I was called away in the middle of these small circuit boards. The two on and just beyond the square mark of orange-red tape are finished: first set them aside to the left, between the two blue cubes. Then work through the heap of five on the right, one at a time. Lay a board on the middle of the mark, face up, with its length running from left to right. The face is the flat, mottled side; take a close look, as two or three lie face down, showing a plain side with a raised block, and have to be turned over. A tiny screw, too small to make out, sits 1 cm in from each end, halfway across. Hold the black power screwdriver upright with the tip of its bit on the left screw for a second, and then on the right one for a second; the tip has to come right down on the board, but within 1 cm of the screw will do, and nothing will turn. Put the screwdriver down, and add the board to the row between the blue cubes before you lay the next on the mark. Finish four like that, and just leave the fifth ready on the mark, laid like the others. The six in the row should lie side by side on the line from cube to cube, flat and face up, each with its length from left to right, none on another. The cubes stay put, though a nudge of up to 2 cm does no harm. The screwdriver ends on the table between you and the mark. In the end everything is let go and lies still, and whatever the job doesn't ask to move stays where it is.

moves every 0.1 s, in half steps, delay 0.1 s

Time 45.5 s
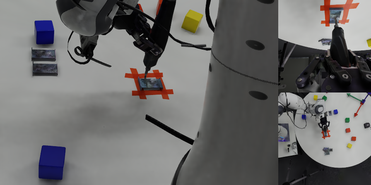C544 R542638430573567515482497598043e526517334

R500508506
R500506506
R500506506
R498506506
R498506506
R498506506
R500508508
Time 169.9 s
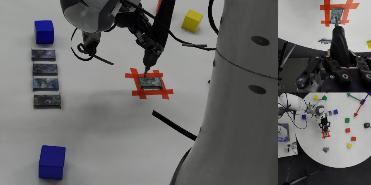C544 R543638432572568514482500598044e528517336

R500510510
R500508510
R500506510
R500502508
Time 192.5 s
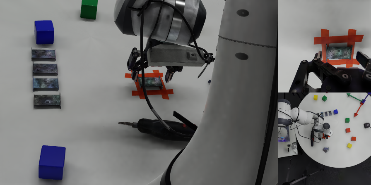C544 R545673434500600500401500483085e540527350

R500508498
R500508500500498502460
R498506502500500502460
R498504502500500502460
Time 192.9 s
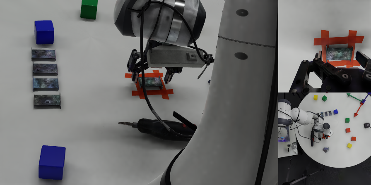C544 R545674433501600499401501483073e540528351

R498502502500500502460
R498500502500500502460
R498500502500500502460
R498500502500500502460
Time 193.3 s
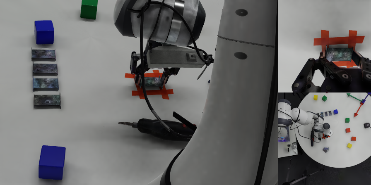C544 R545674433501600499401501483064e540528351

hold
hold
hold
hold
R498484500
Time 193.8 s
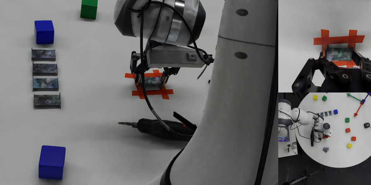C544 R545674434501600499401500483064e541528350

R498468500
R492436494
R486406486
R457408459
R428422434
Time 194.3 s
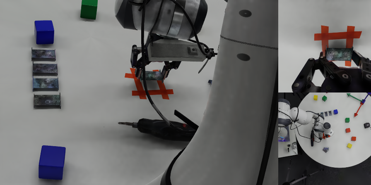C544 R544669436500600500401500483064e540526348

R391450399
R367472375
R357484364
R359486364
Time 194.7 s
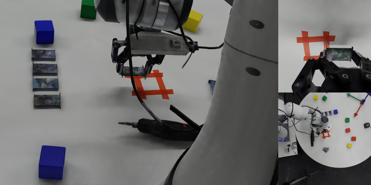C544 R524663425499600499402498482064e535519340

R363484366
R369482371
R371480373
R373482375504502498490
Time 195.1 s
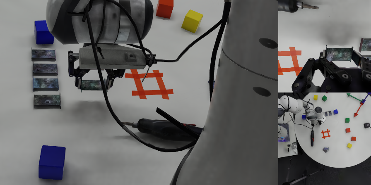C544 R503663410499600498402499482064e529516334

R393490389
R410500404
R450518431
R479534455
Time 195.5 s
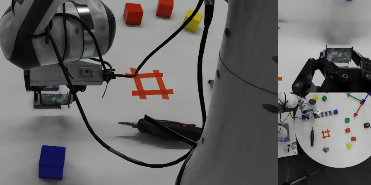C544 R484664395499600499402498481064e524514329

R503546474
R510556484
R510550488
R508540490
